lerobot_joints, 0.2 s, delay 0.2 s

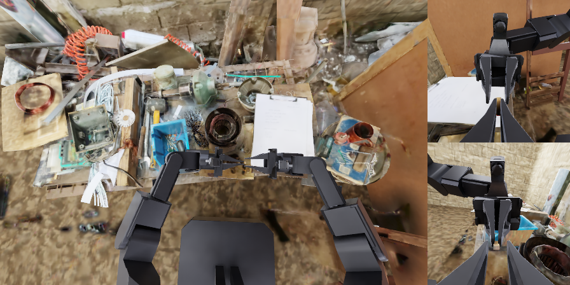R joints -45 22 42 -62 -15 66 -25, 479 -14 221, 0 100 1, 98 0 18, 22. L joints 42 -20 -35 63 14 -70 20, 478 12 221, 0 -100 -1, -98 0 -17, 5. Camera 374 99 885, 25 1 -97, 4 -100 0
{"right_j1.pos": -44.7, "right_j2.pos": 21.8, "right_j3.pos": 42.3, "right_j4.pos": -62.1, "right_j5.pos": -15.2, "right_j6.pos": 65.8, "right_j7.pos": -25.2, "right_grip.pos": 22, "left_j1.pos": 42.0, "left_j2.pos": -19.6, "left_j3.pos": -34.9, "left_j4.pos": 63.0, "left_j5.pos": 13.9, "left_j6.pos": -69.7, "left_j7.pos": 19.6, "left_grip.pos": 5}

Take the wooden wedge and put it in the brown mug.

{"right_j1.pos": -44.2, "right_j2.pos": 21.8, "right_j3.pos": 42.1, "right_j4.pos": -62.3, "right_j5.pos": -15.6, "right_j6.pos": 65.5, "right_j7.pos": -24.5, "right_grip.pos": 0, "left_j1.pos": 42.0, "left_j2.pos": -19.7, "left_j3.pos": -34.9, "left_j4.pos": 63.1, "left_j5.pos": 14.2, "left_j6.pos": -69.7, "left_j7.pos": 19.3, "left_grip.pos": 0}
